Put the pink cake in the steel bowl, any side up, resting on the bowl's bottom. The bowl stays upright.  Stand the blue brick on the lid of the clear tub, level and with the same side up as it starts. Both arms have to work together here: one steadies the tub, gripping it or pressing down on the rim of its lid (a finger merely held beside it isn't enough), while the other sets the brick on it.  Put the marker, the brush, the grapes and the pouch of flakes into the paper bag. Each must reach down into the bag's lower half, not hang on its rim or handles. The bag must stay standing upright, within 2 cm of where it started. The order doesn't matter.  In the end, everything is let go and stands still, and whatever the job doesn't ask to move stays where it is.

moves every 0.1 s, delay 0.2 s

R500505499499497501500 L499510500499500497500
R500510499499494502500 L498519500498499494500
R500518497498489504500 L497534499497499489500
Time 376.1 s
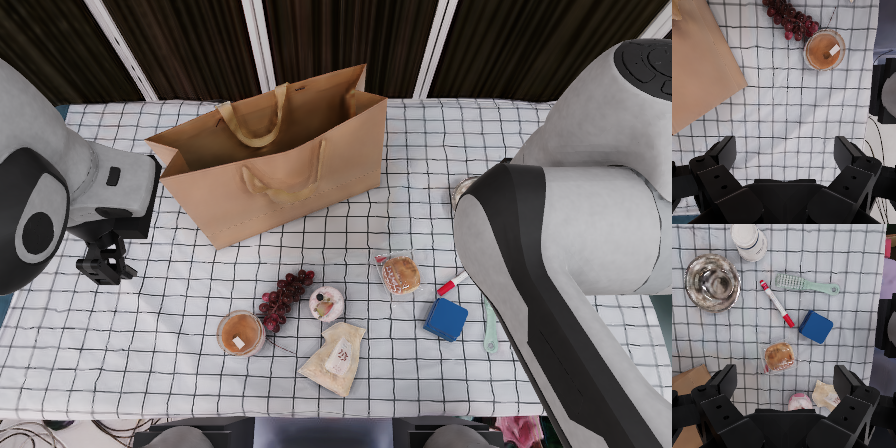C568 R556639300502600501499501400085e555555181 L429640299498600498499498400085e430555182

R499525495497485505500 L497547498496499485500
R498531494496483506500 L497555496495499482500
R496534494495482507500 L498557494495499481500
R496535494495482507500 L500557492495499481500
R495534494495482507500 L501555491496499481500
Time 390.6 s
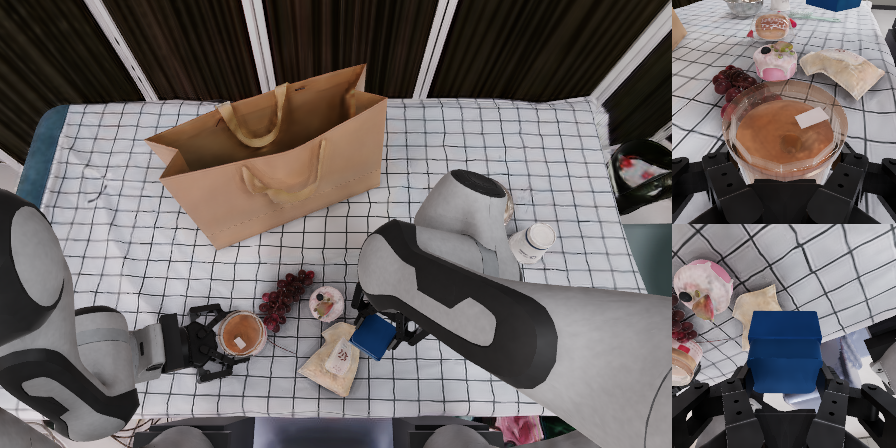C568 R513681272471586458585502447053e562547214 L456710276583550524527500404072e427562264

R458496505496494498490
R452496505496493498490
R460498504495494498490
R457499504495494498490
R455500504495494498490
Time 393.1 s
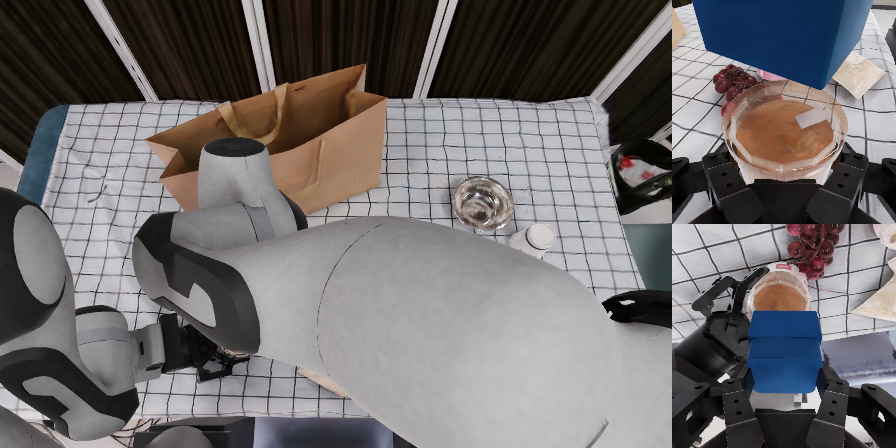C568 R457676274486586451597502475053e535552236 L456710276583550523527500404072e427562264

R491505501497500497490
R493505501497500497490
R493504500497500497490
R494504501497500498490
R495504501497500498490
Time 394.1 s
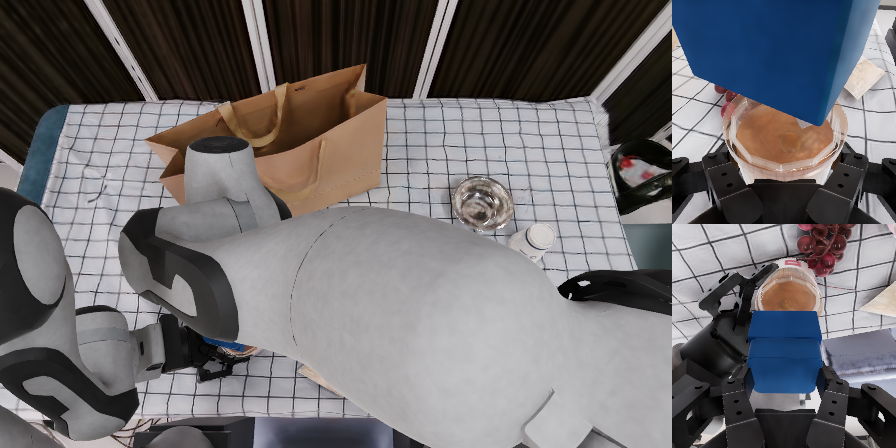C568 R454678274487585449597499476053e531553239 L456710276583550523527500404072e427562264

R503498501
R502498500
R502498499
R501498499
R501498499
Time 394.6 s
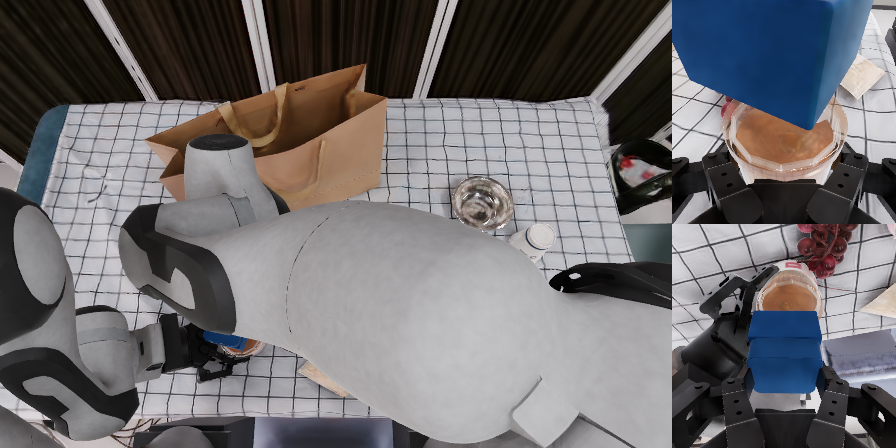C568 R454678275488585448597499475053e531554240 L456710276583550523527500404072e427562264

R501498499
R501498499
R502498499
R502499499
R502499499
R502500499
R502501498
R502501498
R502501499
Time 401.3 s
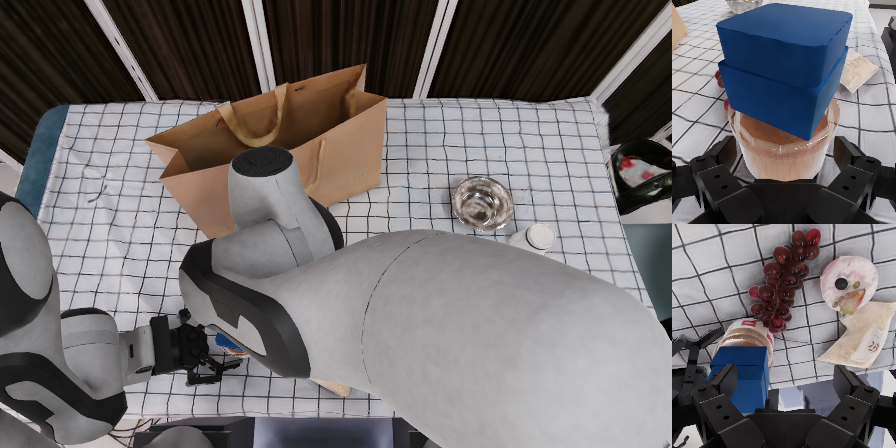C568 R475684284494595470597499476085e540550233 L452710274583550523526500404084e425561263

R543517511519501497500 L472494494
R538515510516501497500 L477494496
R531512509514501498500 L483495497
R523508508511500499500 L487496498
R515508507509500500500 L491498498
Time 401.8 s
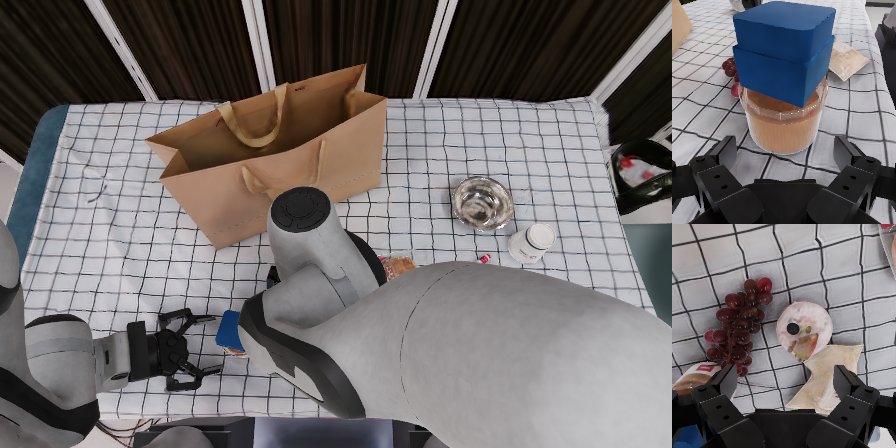C568 R490693288500599489597498476085e543549230 L444708272583551523526500404084e421560261

R509507506507500500500 L493499499
R506507506506501501500 L494500499
R504508506505501501500 L494500499
R503510506505501500500 L494500499
R502509506504500500500 L494500499
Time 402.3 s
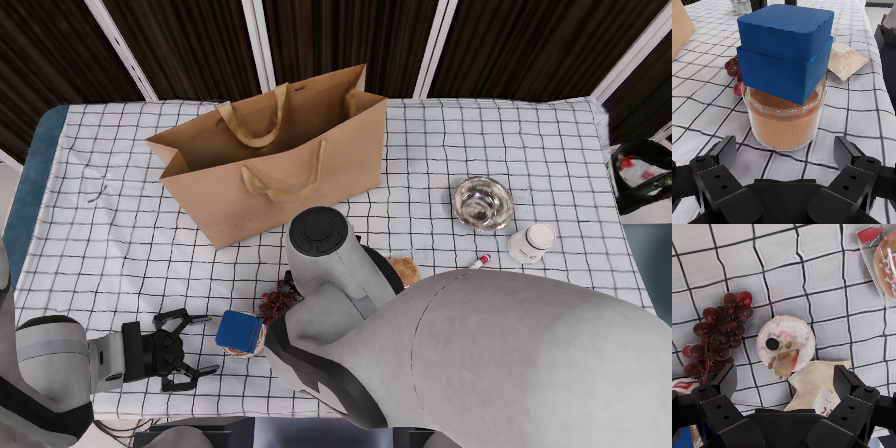C568 R495696289500600496597499476085e543549231 L442708272583551523526500404084e420560260

R501510506504500500500 L496500499
R500510506503500500500 L498500499
R500508506503501500500
R500506506503501500500
R499504506503501501500
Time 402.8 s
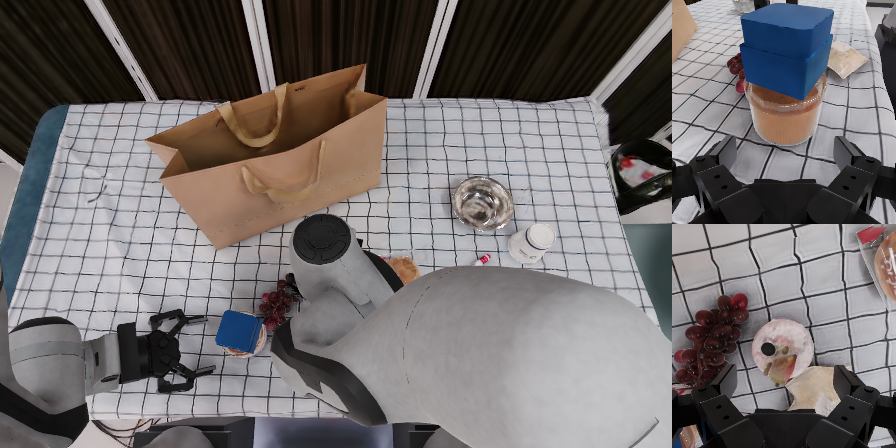C568 R496699289501600497597498476085e542549233 L441707271583551523527500404084e419560260

R499502506503500501500
R499501506503500501500
R499501506503500501500
R499501504
R499501502
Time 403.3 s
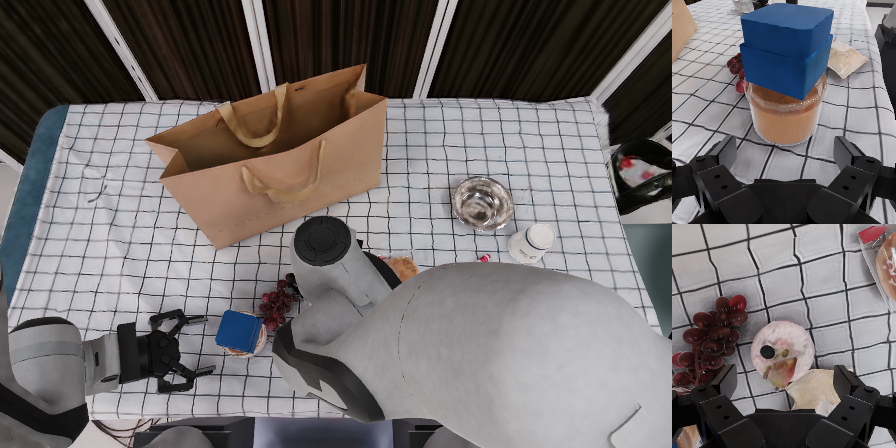C568 R496700290501600499597499476085e541550234 L441707271583551523527500404084e419560260

hold
hold
hold
hold
hold
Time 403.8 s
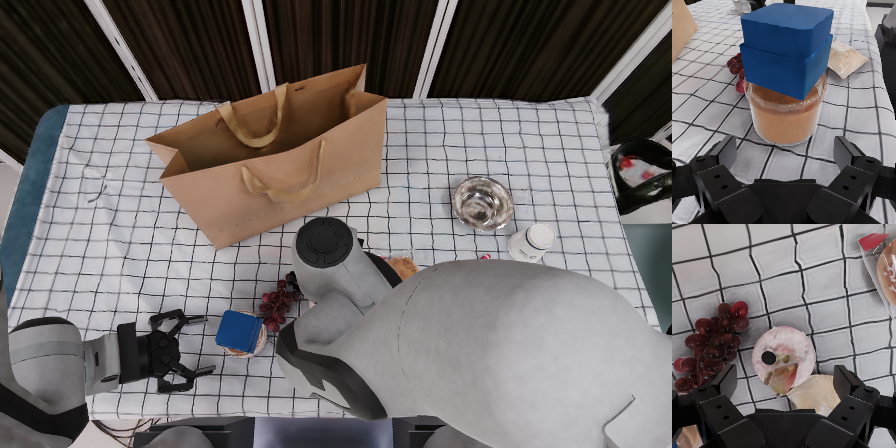C568 R496700291500600500597500475085e541550234 L441707271583551523527500404084e419560260

hold
hold
hold
hold
R500508500
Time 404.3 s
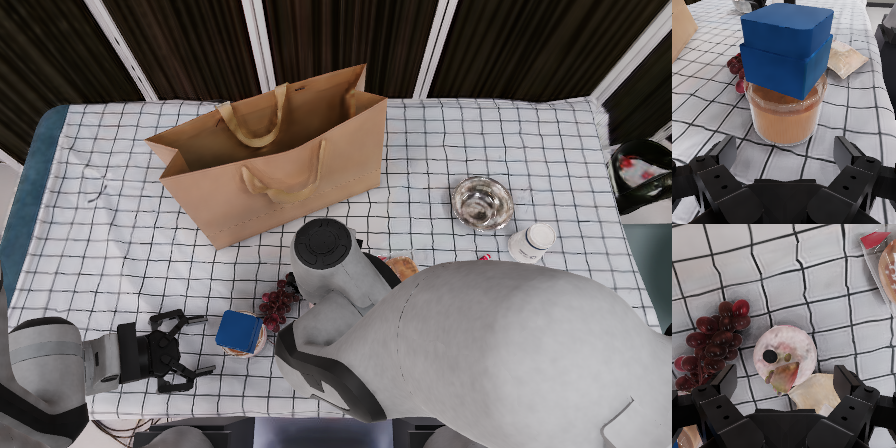C568 R496700290500600500597500476085e541550234 L441707271583551523527500404084e419560260

R500516501
R500523501
R500529501
R500526501
R499521502
R498513503
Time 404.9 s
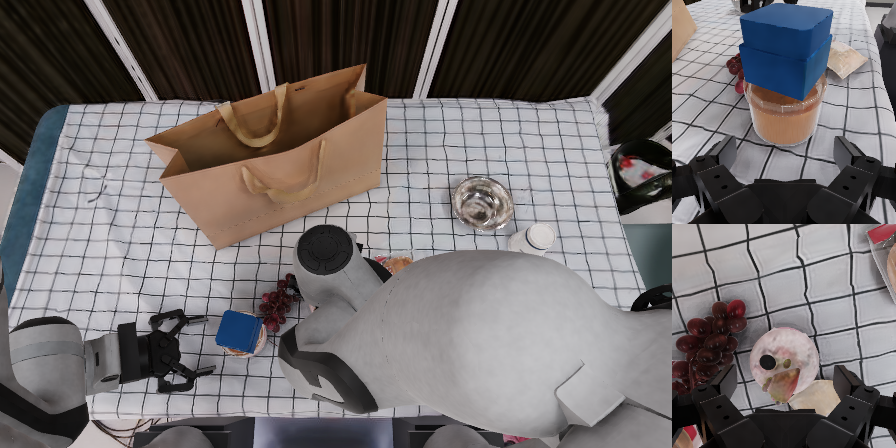C568 R496707290500600500597500476085e537552239 L441707271583551523527500404084e419560260

R497506504
R496502505
R496501505
R496501505500500500460
R496501505500500500460
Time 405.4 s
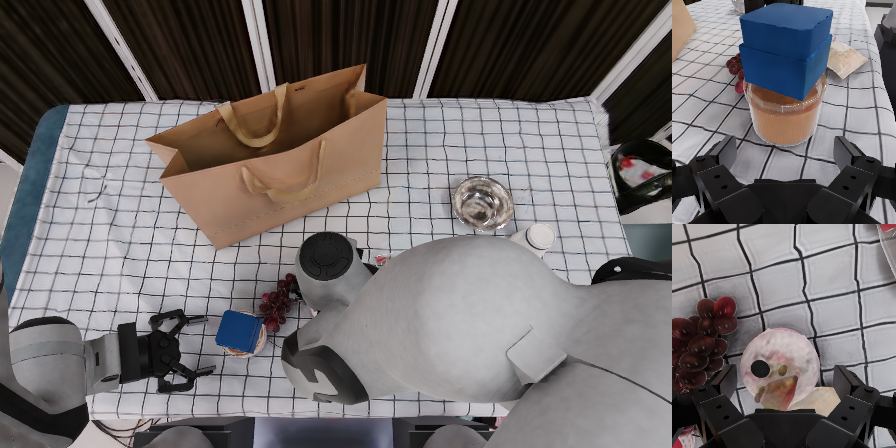C568 R497710289500600500597500476085e535553242 L441707271583551523527500404084e419560260

R497501504500500500460
R498501503500500500460
R500502501499500499460
R500502500499500499460
R500502500499500499460
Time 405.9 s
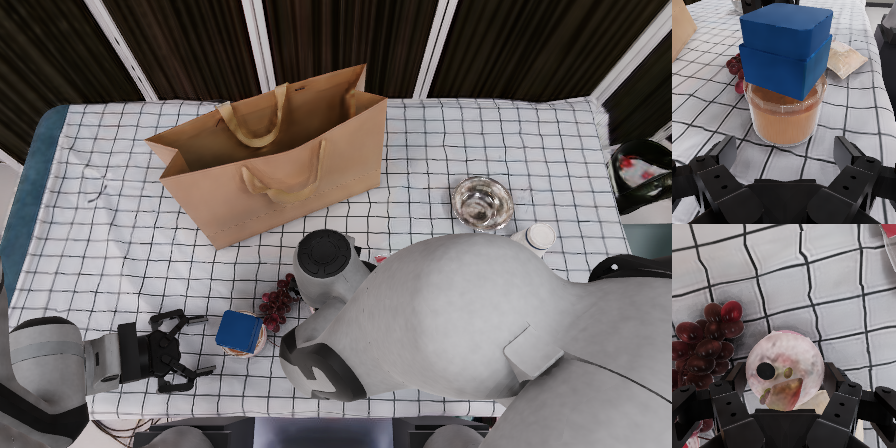C568 R496709291500600501597500476067e534553242 L441707271583551523527500404084e419560260

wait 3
R501502499
R501491499
R501481499
R508461504499502499490
R515441508500504500490
R527440515500506501490
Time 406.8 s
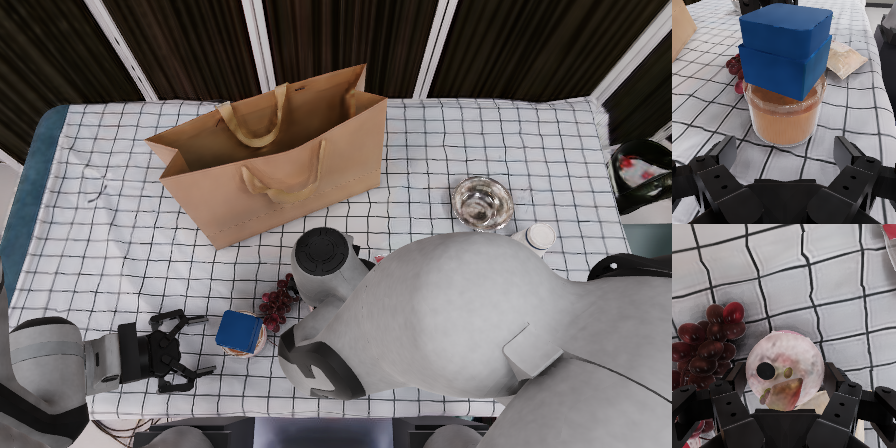C568 R495709291501600500597499476067e535553241 L441707271583551523527500404084e419560260

R538447519501508501490
R545460520500508501490
R538475511500505501490
R539484509499504500490
R539488509499504500490
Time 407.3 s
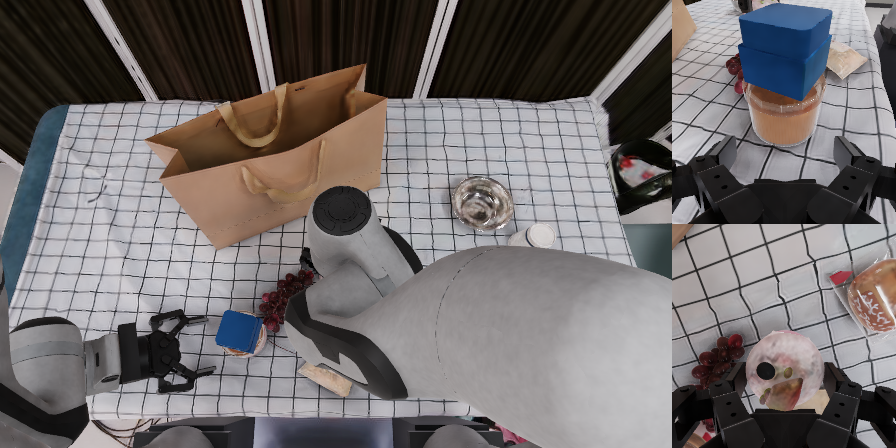C568 R505693301501600501594500465067e546549232 L441707271583551523527500404084e419560260

R543489513499505500490
R536489509499503500490
R537489511499503501490
R537488514499504501490
R541488518499505501490
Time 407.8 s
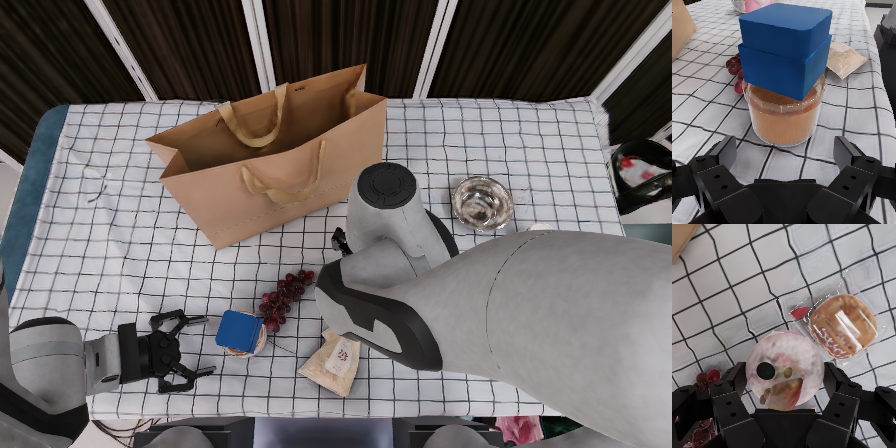C568 R516692306501600501590499457067e549548232 L441707271583551523527500404084e419560260

R533489513499503501490
R534491514499504500490
R534492515499504500490
R538494519499505500490
R531495515498503500490
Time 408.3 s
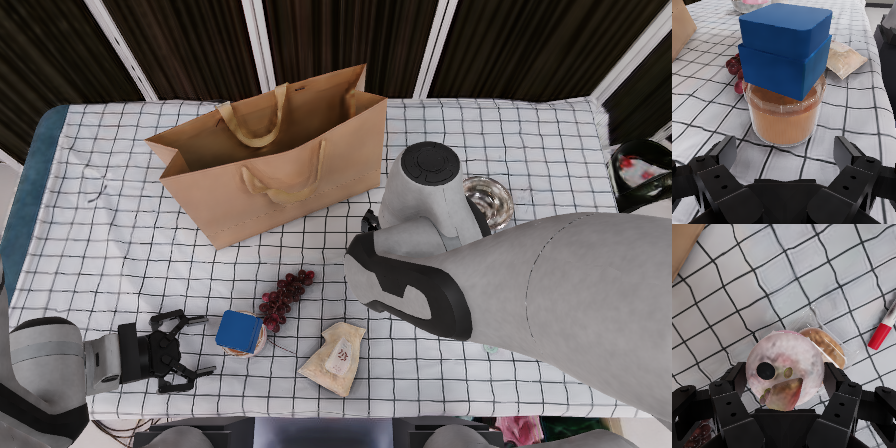C568 R529691313501600501586500450067e552548233 L441707271583551523527500404084e419560260

R534497516498503500490
R535498518498503501490
R539499521498504501490
R530499516498503501490
R530499517498504502490
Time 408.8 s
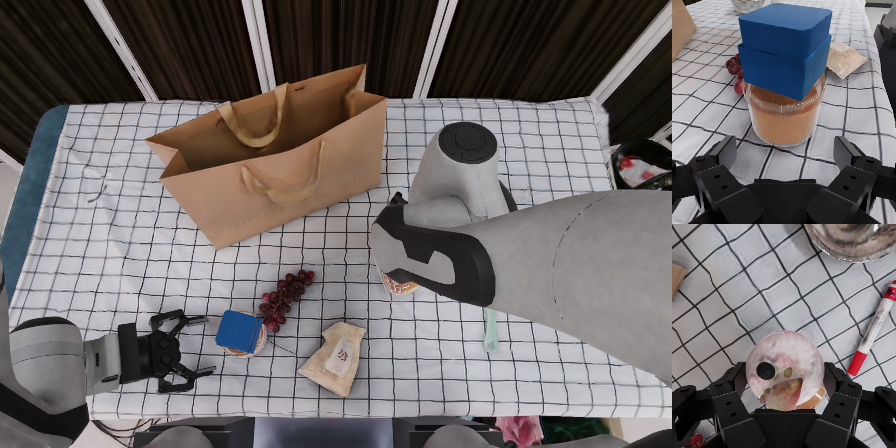C568 R542690321502600502582500443067e553549236 L441707271583551523527500404084e419560260

R530500518498505502490
R534500521498506502490
R527500516498504502490
R529500517498504502490
R530501518498504503490
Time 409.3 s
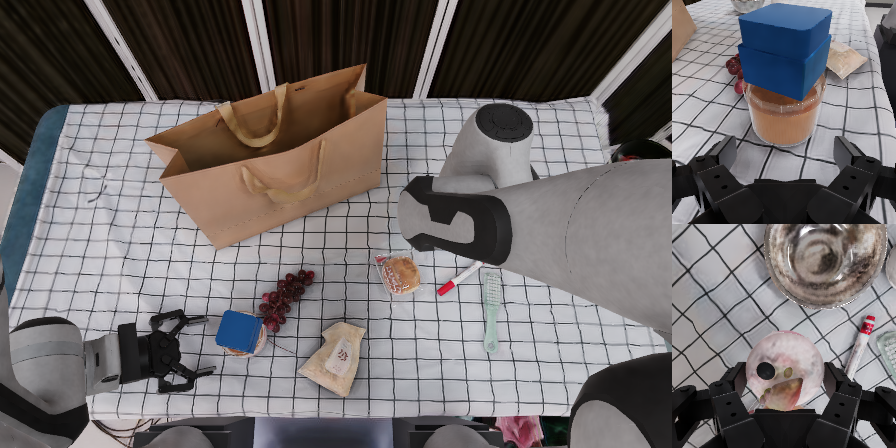C568 R557691329503600502576499435067e553551242 L441707271583551523527500404084e419560260

R534501522498505503490
R527500517498504503490
R526501518498504503490
R523501516498503503490
R521501516499503503490
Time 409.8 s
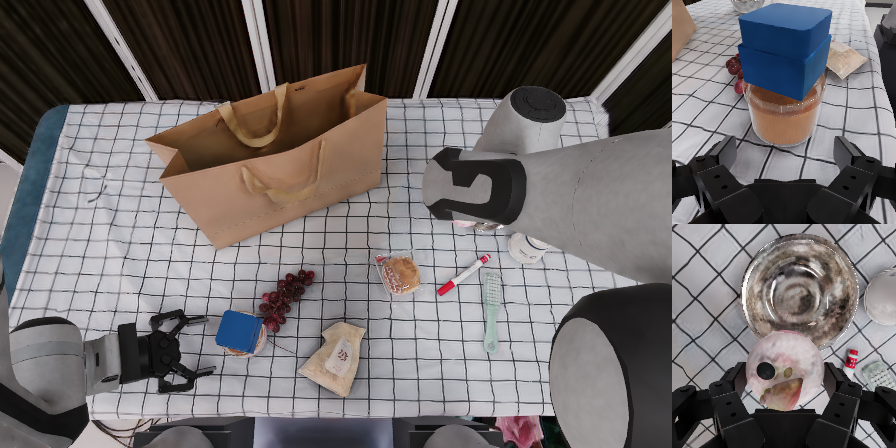C568 R569692336503600501571498429067e554553249 L441707271583551523527500404084e419560260

R518500513499502503490
R515500511499502503490
R512499509499502504490
R509498508499501504490
R507497506499501504490
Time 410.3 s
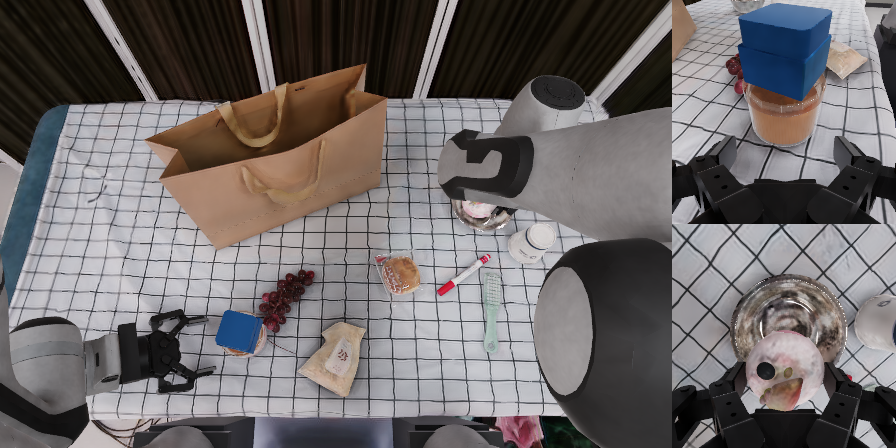C568 R577694342504600501567498426067e554556254 L441707271583551523527500404084e419560260

R506497505499500504490
R504496504499500504490
R503496504499500504490
R504496504499500504490
R503496503499499504490
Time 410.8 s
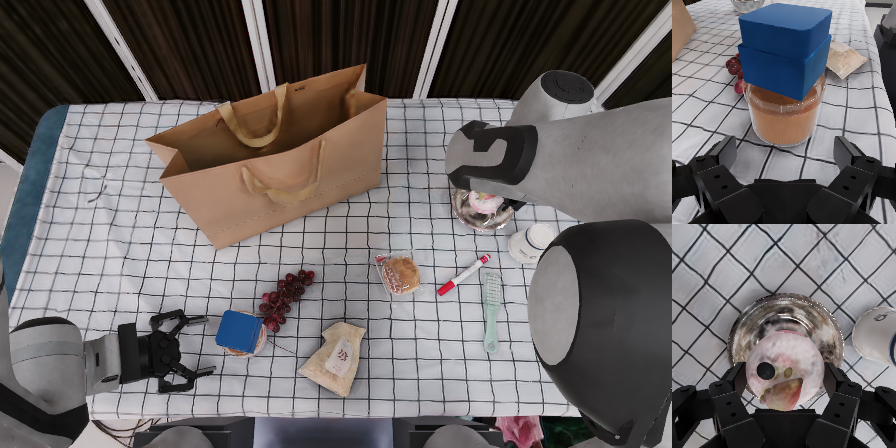C568 R580694344504600501565498424067e555557257 L441707271583551523527500404084e419560260

R501496501499499504490
R499496500499499504490
R497495499499499504490
R496495499499498504490
R496494499499498504490
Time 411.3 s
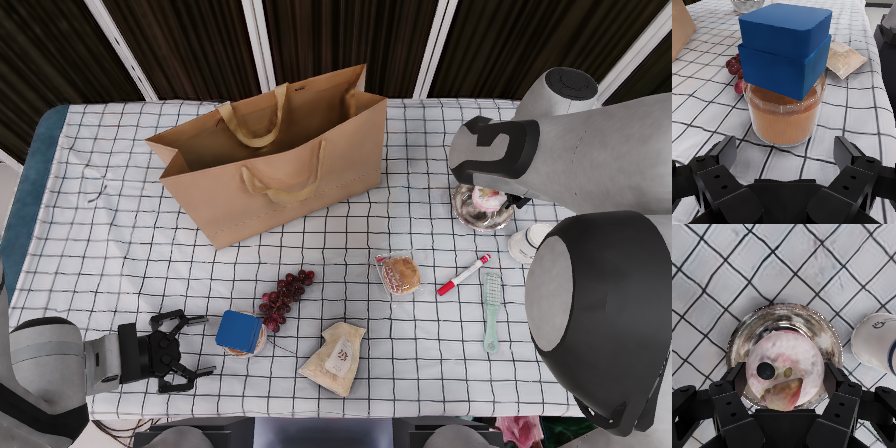C568 R582695345504600500564498423067e555558259 L441707271583551523527500404084e419560260

R497494499500499503490
R498495499
R498496498
R497497498
R497497498
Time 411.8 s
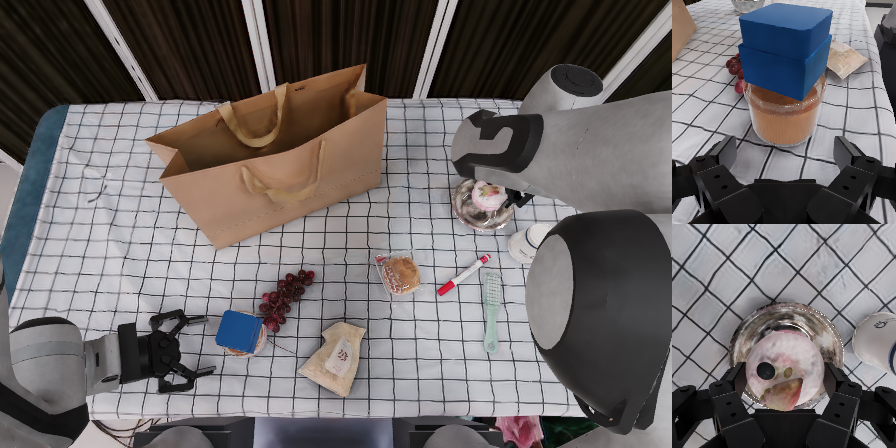C568 R582694345501600499565499424067e555558259 L441707271583551523527500404084e419560260

R497497498
R498498498
R499499497
R499500497
R500501497
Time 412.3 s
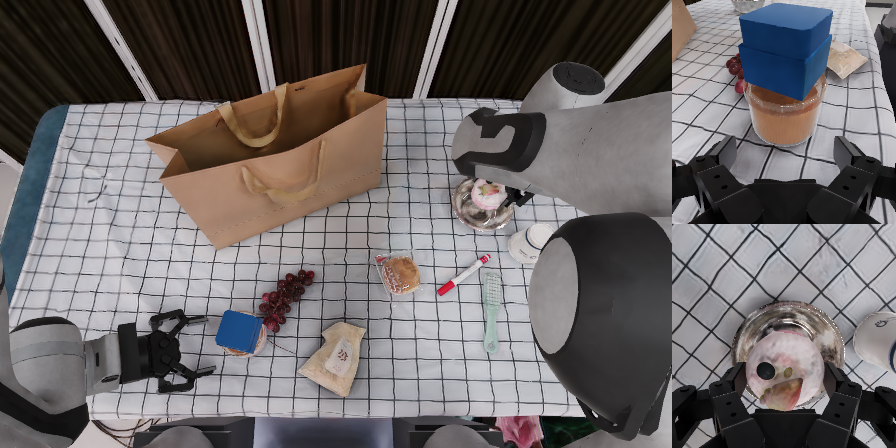C568 R581693346501600500565499424067e555558258 L441707271583551523527500404084e419560260

R500501498
hold
hold
hold
hold
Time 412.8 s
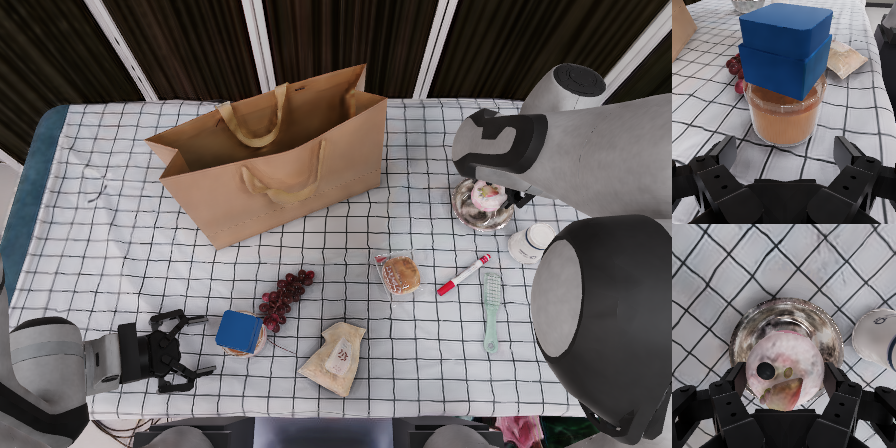C568 R581694345500600499565499424067e555558258 L441707271583551523527500404084e419560260

R500509501
R500519501
R501527501
R502532502
R503533504
R504528505
R504525506
R504521507
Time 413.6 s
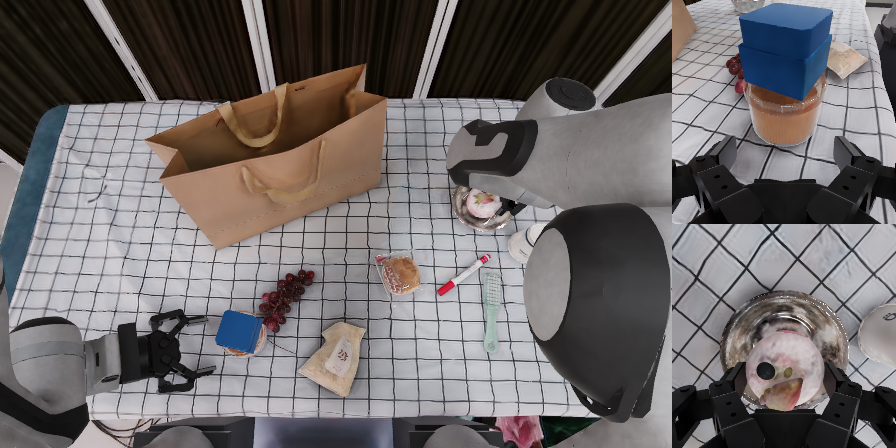C568 R580700343500600499564499424067e555559261 L441707271583551523527500404084e419560260

R504519508
R504518508
R504515508
R504516508
R504516509
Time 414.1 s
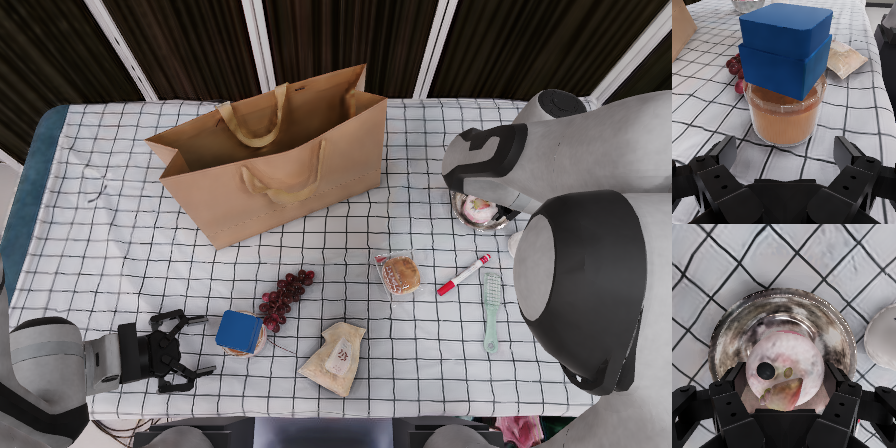C568 R580705343500600499564499423067e555562264 L441707271583551523527500404084e419560260

R504515509
R504513509
R504511509
R504509510
R504508510
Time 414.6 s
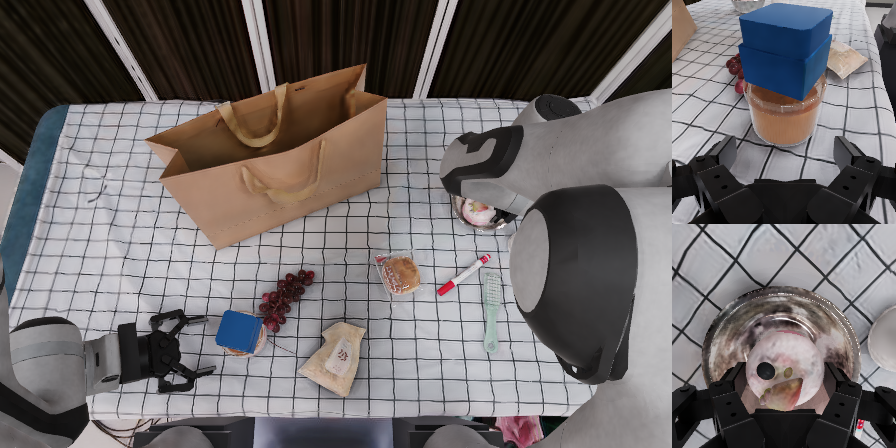C568 R580707342500600499564499423067e555563265 L441707271583551523527500404084e419560260

R504507509501499499514
R503506506500499500507
R501505503500499500507
R501504501
R500502500
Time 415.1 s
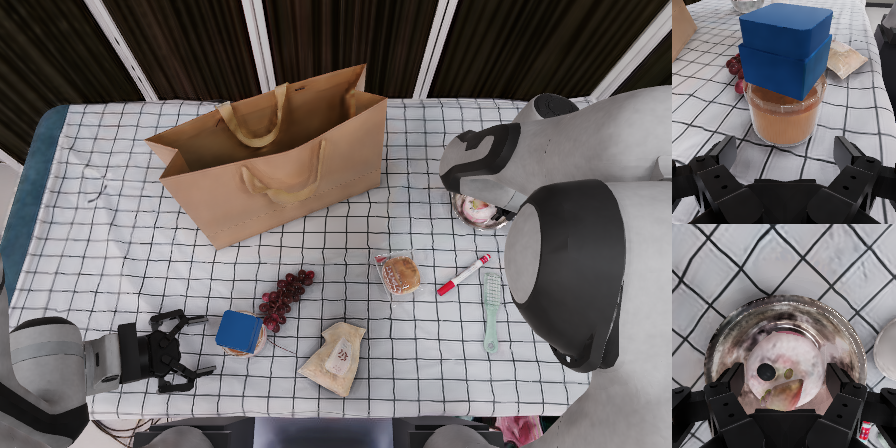C568 R581709345500600500565500424074e555564267 L441707271583551523527500404084e419560260

hold
hold
hold
hold
hold
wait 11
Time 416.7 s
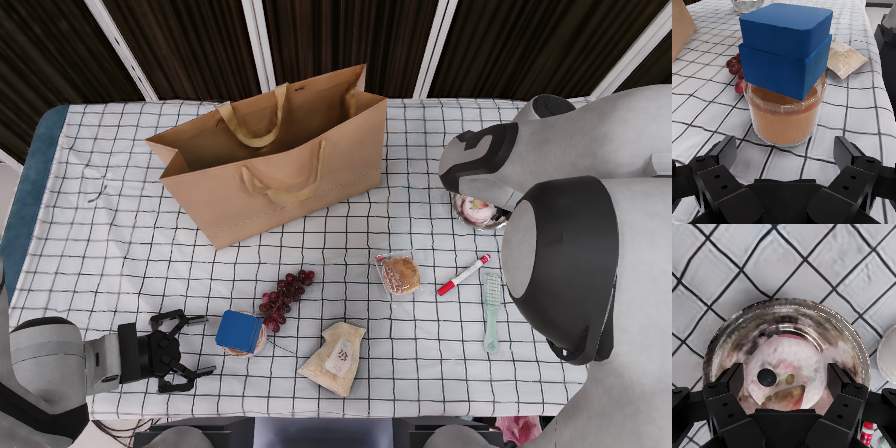C568 R581709345500600500565500424074e555565268 L441707271583551523527500404084e419560260

R500500498
R500501498
R500501498
R499500498
hold
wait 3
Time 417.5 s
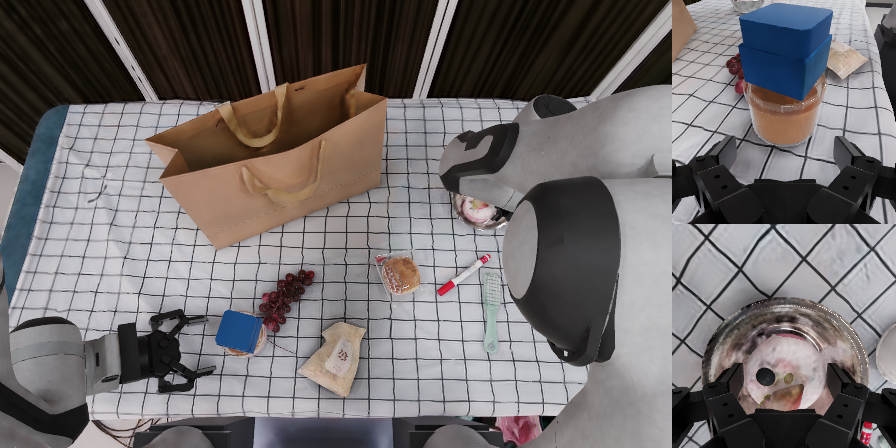C568 R581709345500600500565500424074e555564268 L441707271583551523527500404084e419560260

R500490500
R500479500
R492461494498500502512
R485446486496499503512
R476450476493498505509
R469460469492498506500
R465474464491499506500
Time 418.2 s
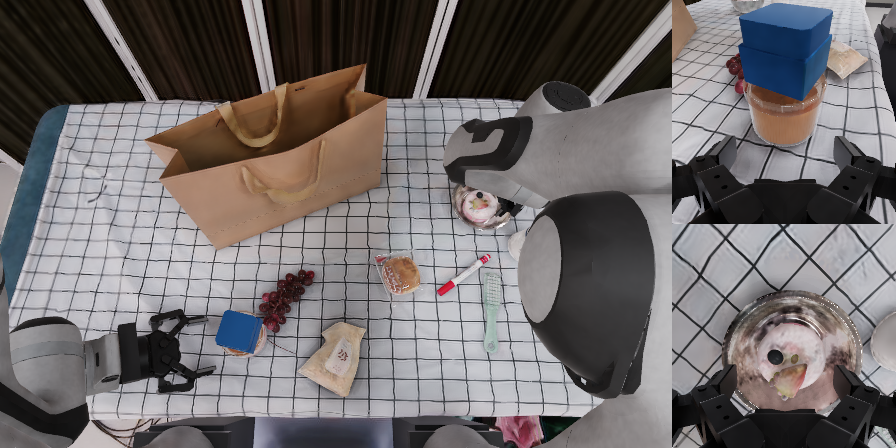C568 R578698344496600499567502426085e556560261 L441707271583551523527500404084e419560260

R473487470492499504500
R471495470491499504500
R469498469491499505500
R464499467490499506500
R470499474492500505500
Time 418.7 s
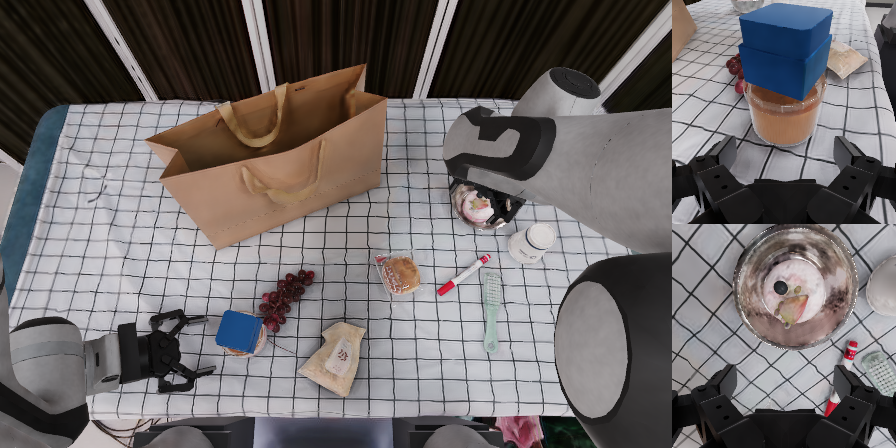C568 R566691333488599489570501429085e556554251 L441707271583551523527500404084e419560260

R469500473492500505500
R468501472492499506500
R464502468491499507500
R471501474493499505500
R470502473493498505500
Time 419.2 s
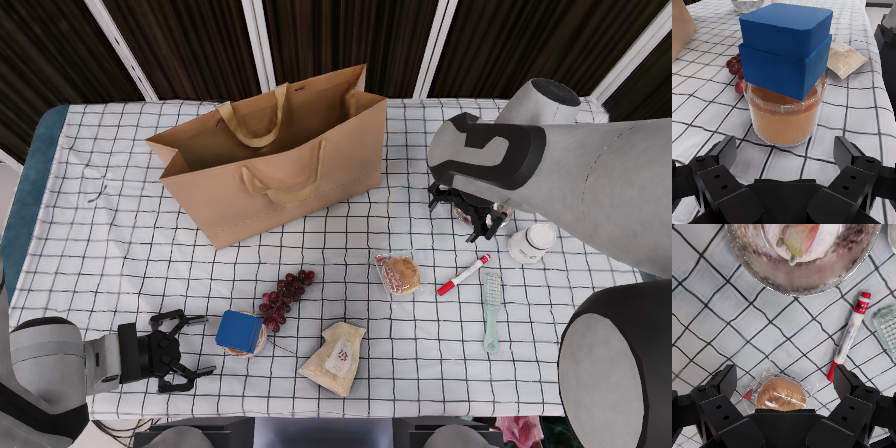C568 R554692323480596480571500430085e555553248 L441707271583551523527500404084e419560260

R469502471493498505500
R465503467492497506500
R472503473494498505500
R471503472494498505500
R470504471493498505500
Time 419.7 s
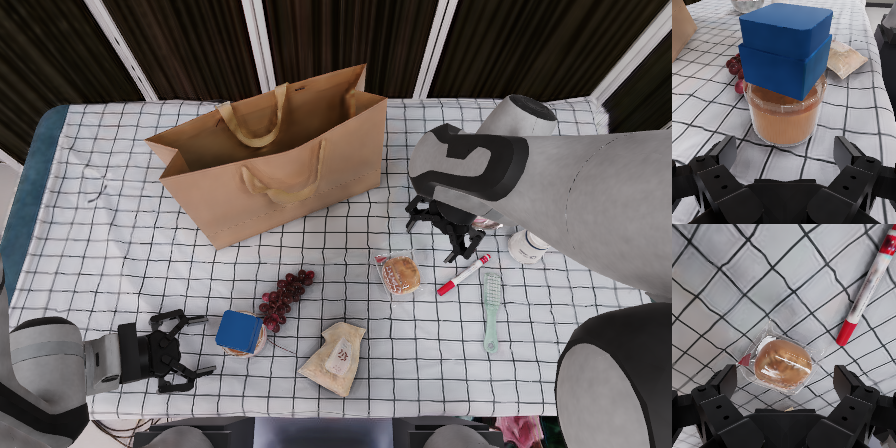C568 R543693313474592472573499432085e553552246 L441707271583551523527500404084e419560260

R467504467492497506500
R473504473494498505500
R472504472494498505500
R471503470493498505500
R468503466493497505500
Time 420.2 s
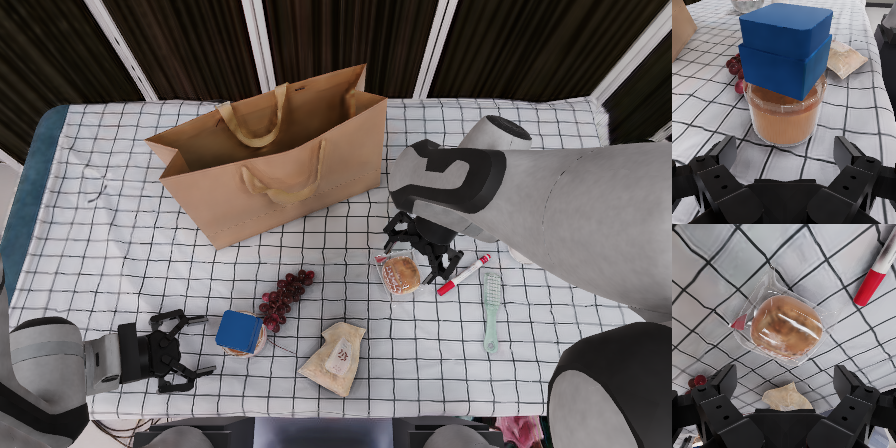C568 R533695304470589465575500434085e552552245 L441707271583551523527500404084e419560260

R474502473494498504500
R473502471494498504500
R471502470494498504500
R468503466493498505500
R474502472495498503500
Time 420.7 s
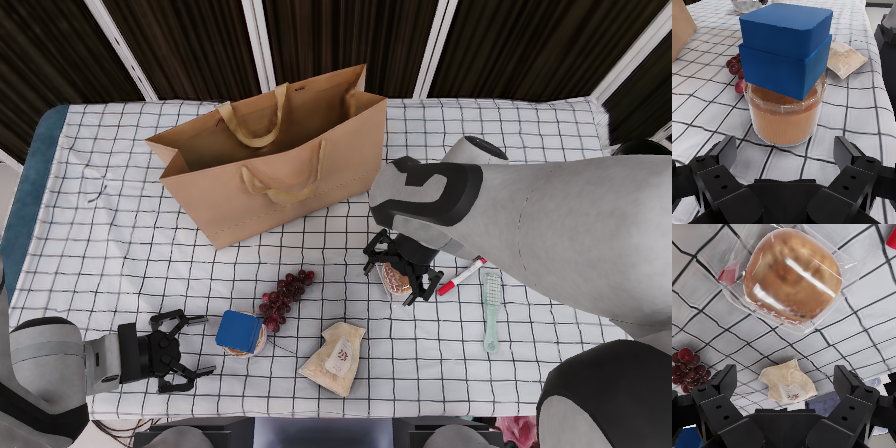C568 R523697293465584458577500436085e550552244 L441707271583551523527500404084e419560260

R475503472495498503500
R476503473495498503500
R477503474495498503500
R481502478496498502500
R485506483497499502500
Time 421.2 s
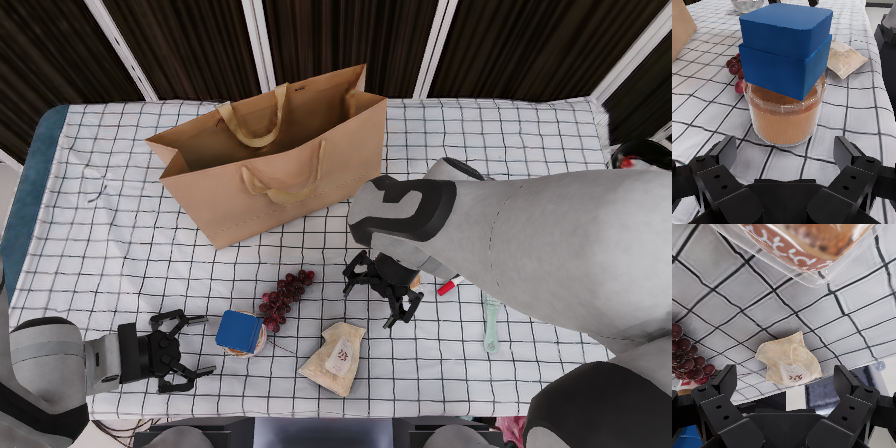C568 R513698283462580453578500438085e548551244 L441707271583551523527500404084e419560260

R488508487497499501500
R491510490
R492512492
R493514494
R494514496
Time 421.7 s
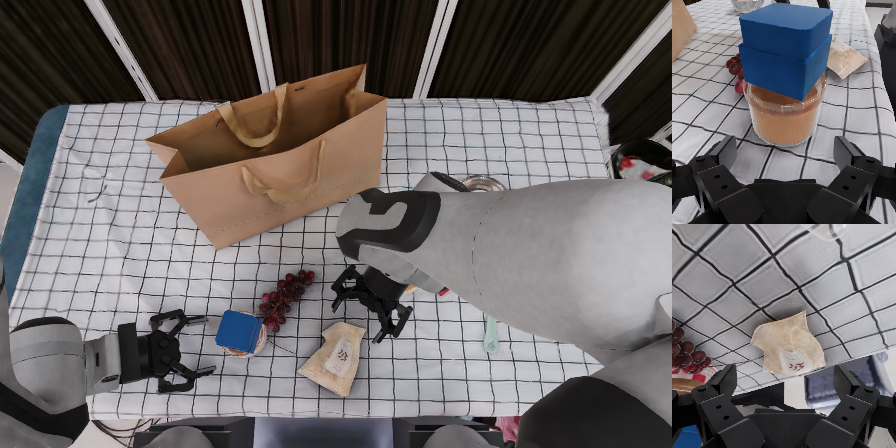C568 R508699277461577450579500439085e546552244 L441707271583551523527500404084e419560260

R495516497
R496517498
R497516498
R498514499
R498512500
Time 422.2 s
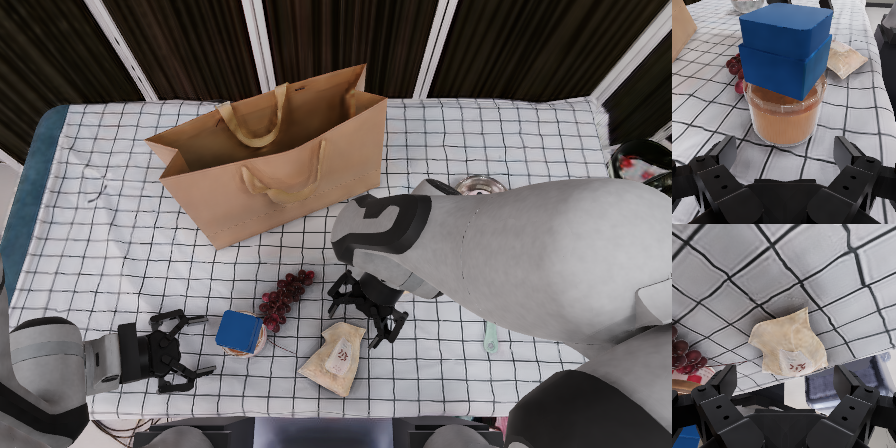C568 R507702275460577449579500439085e545552245 L441707271583551523527500404084e419560260

R498510501
R498509502
R498509502
R498509502
R498508502
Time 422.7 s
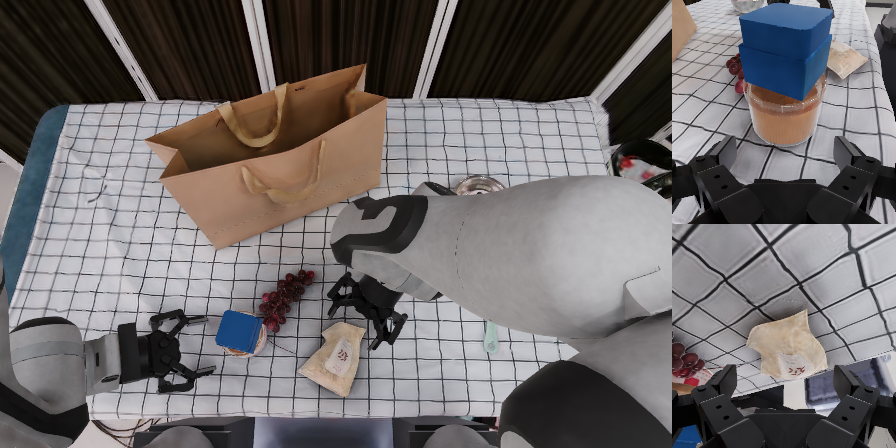C568 R507702274461577449579500439085e545553246 L441707271583551523527500404084e419560260

R498506502
R499503503
R500501504
R500499504
R501498502
